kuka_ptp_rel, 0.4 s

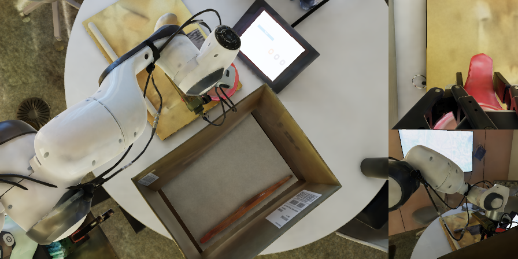R joints 4 66 7 -56 -5 108 7, 698 108 69, -26 -1 -97, -4 100 0, 43. Camera 555 -66 933, 11 7 -99, 85 -53 5

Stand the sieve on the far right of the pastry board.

PTP_REL {A1 -0.04, A2 -0.24, A3 0.08, A4 -0.42, A5 -0.09, A6 0.25, A7 -0.02}
GRIP(8.0)
